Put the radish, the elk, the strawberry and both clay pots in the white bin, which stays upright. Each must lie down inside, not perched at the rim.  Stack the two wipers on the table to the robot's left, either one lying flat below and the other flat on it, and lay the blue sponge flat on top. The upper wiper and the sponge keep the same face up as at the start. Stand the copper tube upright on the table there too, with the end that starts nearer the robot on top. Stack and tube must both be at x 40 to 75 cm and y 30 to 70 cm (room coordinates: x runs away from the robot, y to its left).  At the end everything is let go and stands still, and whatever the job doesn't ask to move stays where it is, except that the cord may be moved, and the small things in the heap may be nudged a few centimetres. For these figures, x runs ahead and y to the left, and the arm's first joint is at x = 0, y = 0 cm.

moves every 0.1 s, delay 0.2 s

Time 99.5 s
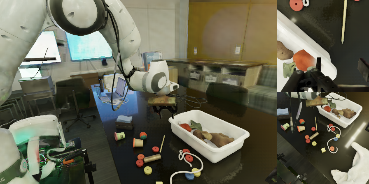C517 R533603433515598514409509540069e456474354

R461497513500515502500
R470496513500512501500
R468496514500512501500
R466495515500513502500
R461496515500515502500
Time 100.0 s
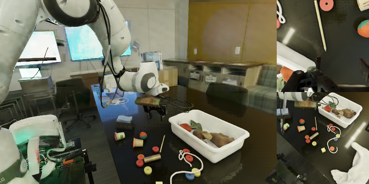C517 R518604434512599511416504554069e450469357

R470495515500511501500
R469496516500512501500
R467496516500513501500
R462497517500515502500
R470496517500511501500
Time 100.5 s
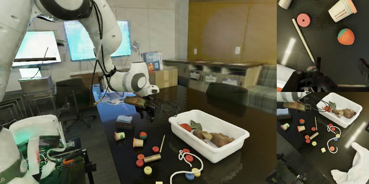C517 R504606435509599508425501567069e445465359

R469496517500512501500
R467497517499513501500
R461498518499515502500
R470497518499511501500
R468497518499511501500
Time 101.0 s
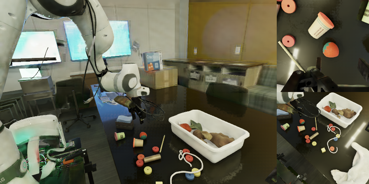C517 R490607436505600505438499578069e439463362

R467498518499513501500
R461500518499514501500
R471499518499511501500
R470501518499511501500
R473502518499511501500
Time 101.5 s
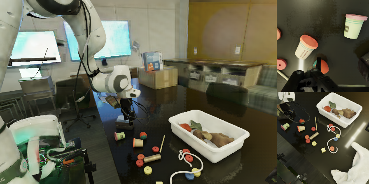C517 R477609437502600502451499587069e435461365

R473504518499511500500
R480502518499507500500
R484503519500505499500
R488505519501503499500
R491506518
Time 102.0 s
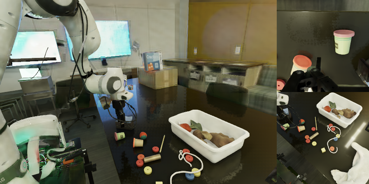C517 R464612438499600499463500593069e431461368

R491507519
R493507520
R496509521
R499510521
R500512521
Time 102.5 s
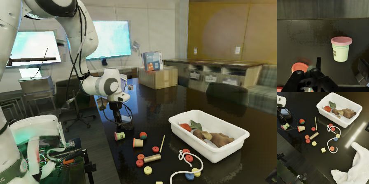C517 R460613438499600499466501594069e430461369

R501513521
R502511521
R502509522
R503506522
R503504523
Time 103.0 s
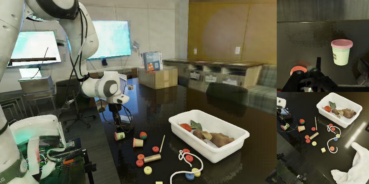C517 R458616437498600499466500594069e430462370

R503504523
R503504523
R504504521
R506503517
R507501512
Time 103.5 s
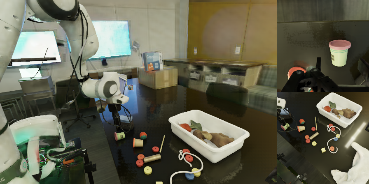C517 R458617439499600499466500594069e430463371

R506500506
R503499502
R501498499
R499498498
R499498497
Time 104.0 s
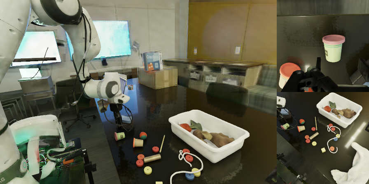C517 R459618443500600500465500594069e431465374

R499498497
R499498497
R499498497
R499498497
R499498497
R499498497
R499498497
R499498497
R499498497
R499497498
R499497498
R499498499
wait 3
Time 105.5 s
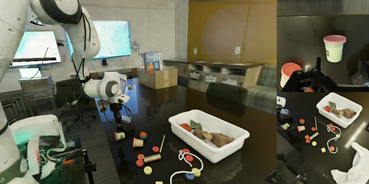C517 R459618443500600500465500594069e431464373

hold
R500512501500499500494
R501524501500498500494
R501534501500497500500
R503540503
R505540507501497500500
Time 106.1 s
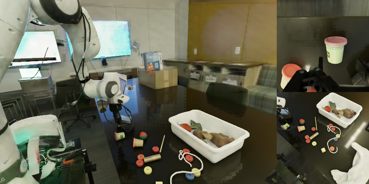C517 R459618442500600499465501594062e431465373

R507532510
R507528512
R508524512502499498500
R507523511503499498500
R507523511502499498500
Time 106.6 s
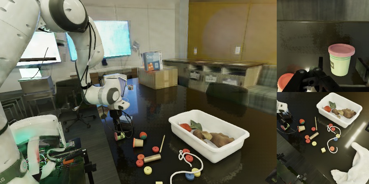C517 R458628440498600497463502593063e434470377

R506521511502499498500
R506521511
R506520511502499498500
R506520510502499498500
R506518510
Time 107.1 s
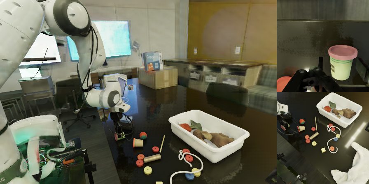C517 R458631440498600498462501593063e435473379

R506516510502500498500
R506513510502500498500
R506512509502500498500
R506511509502500498500
R506511509502500498500
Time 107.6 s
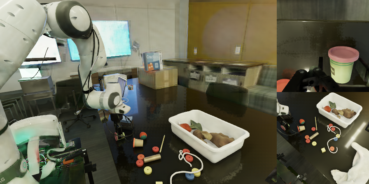C517 R458633441498600498462501593063e436475380

R505511508
R503508506
R502505503
hold
R501498500
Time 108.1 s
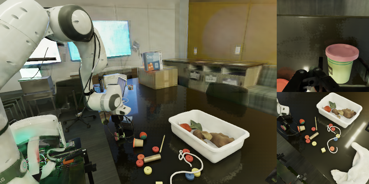C517 R459636443500600499462500593063e436477382

R500497499
R499497499
R499497498
R499497498
R499497498
R499497498
R499497498
R499497498
R499497498
R499498498
R499498498
R498499497
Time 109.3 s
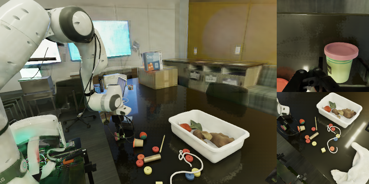C517 R460637443500600500462500593063e436478383

R499499498
hold
hold
hold
hold
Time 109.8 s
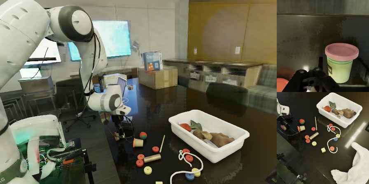C517 R460636443500600500462500593063e436478382

R500500500500500500460
R500500500500500500460
R500500500500500500460
R500500500500500500460
R500500500500500500460
R500500500500500500460
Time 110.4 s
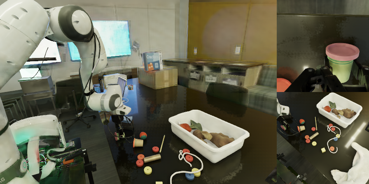C517 R460636443500600500462500593043e436477382

R503486499500500500460
R505472498
R521458492
R536448486499499499490
R544453482
